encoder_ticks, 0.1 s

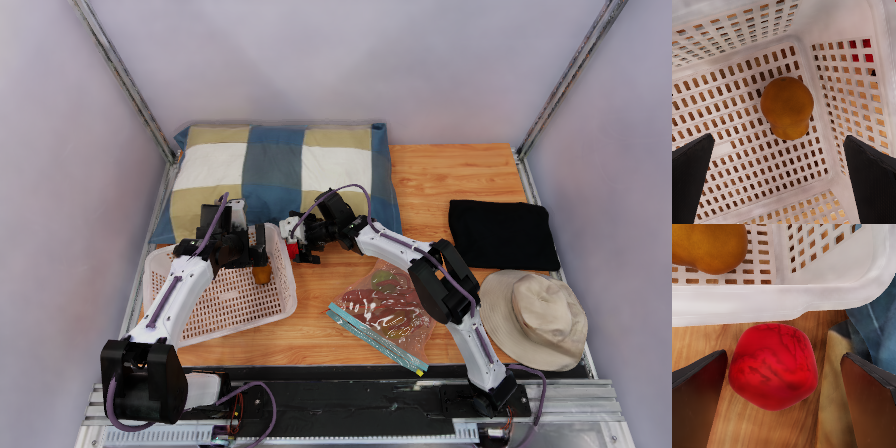R joints 41 133 99 -7 -40 -49, 384 149 61, 1 86 -50, 94 16 29, 83. L joints -5 80 57 -35 6 -8, 319 256 115, 51 -15 -84, -2 -99 17, 91. Camera -87 32 985, 50 0 -87, -1 -100 -1
2517,3561,3174,1971,1591,1494,83,1991,2955,2699,1647,2118,1959,91

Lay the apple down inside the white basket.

2520,3600,3183,1981,1601,1508,84,2035,2933,2752,1518,2302,1964,91
